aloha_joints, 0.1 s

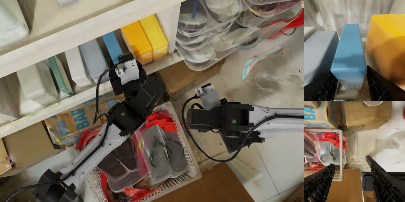R joints 64 61 49 -70 15 63, 115 -230 461, 28 0 -96, -1 -100 0, 69. L joints -65 117 99 -23 -58 -33, 352 -37 570, 94 -1 -35, -3 -100 -5, 52. Camera 56 -10 1558, 15 -6 -99, -40 -92 0
[-1.131, 2.041, 1.729, -0.393, -1.007, -0.576, 0.55, 1.116, 1.073, 0.852, -1.219, 0.262, 1.097, 0.74]

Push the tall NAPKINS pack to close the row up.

[-1.146, 2.019, 1.716, -0.386, -1.040, -0.598, 0.55, 1.116, 1.073, 0.852, -1.219, 0.262, 1.097, 0.74]
